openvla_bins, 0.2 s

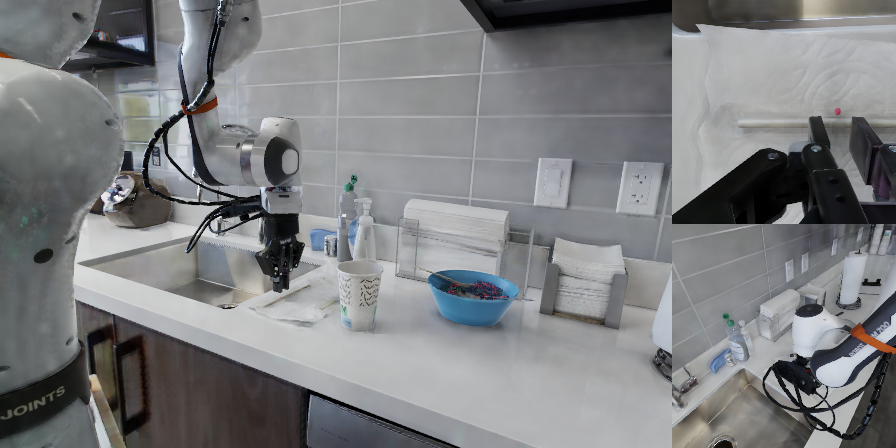R -119 131 877, -3 98 20, 54 -15 83, 20. Camera 346, 3 -98 -21

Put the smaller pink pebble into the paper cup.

128 128 128 128 128 128 59
